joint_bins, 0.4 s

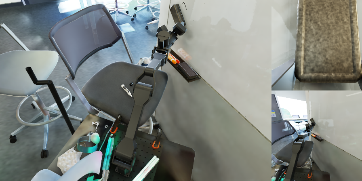R joints 3 142 126 38 15 -62, 702 -8 320, 91 -21 35, -41 -47 78, 48. Camera -231 -156 751, 63 28 -72, 41 -91 0

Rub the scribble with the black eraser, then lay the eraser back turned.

126 122 130 117 127 130 123
